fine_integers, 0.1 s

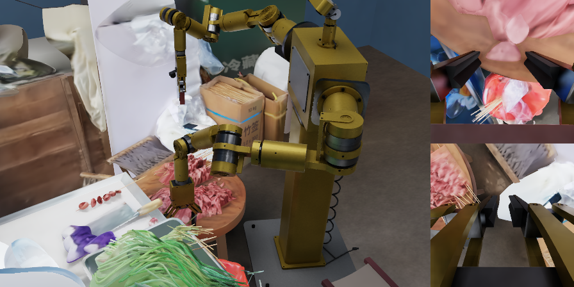R 430 -452 237, 1 2 -100, 5 -100 -2, 19. L 465 133 7, 1 -1 -100, -98 -20 -1, 69. Camera 497 1558 1369, -9 -82 -56, -99 11 0
42982,-45198,23727,-31236,-831,-129,1915,46469,13267,741,24308,-19901,147,6945

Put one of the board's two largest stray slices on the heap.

42946,-45231,23725,-31242,-843,-126,1857,46469,13267,741,24308,-19901,147,7011
